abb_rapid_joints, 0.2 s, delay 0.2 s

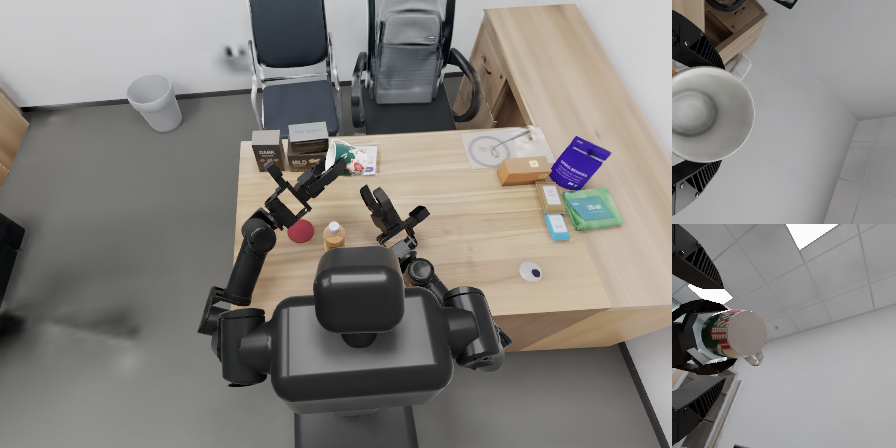R joints 0 -24 26 -112 -103 -1 37, 462 -77 269, 61 43 67, 62 27 -74, 94. L joints -22 24 -19 -114 82 26 -11, 515 -10 339, 50 -79 35, -76 -21 62, 88. Camera -164 41 1175, 48 -2 -87, -7 -100 -2
T_ROB_R: MoveAbsJ [-0.3,-24.0,25.7,-112.1,-103.1,-0.8,36.8], vmax, fine, tool0;
T_ROB_R: g_MoveTo 94.2;
T_ROB_L: MoveAbsJ [-22.3,23.6,-18.5,-113.6,82.2,25.7,-10.6], vmax, fine, tool0;
T_ROB_L: g_MoveTo 88.3;

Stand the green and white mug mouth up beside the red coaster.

T_ROB_R: MoveAbsJ [7.8,-31.7,11.6,-106.0,-110.4,10.3,48.3], vmax, fine, tool0;
T_ROB_R: g_MoveTo 94.4;
T_ROB_L: g_MoveTo 59.6;
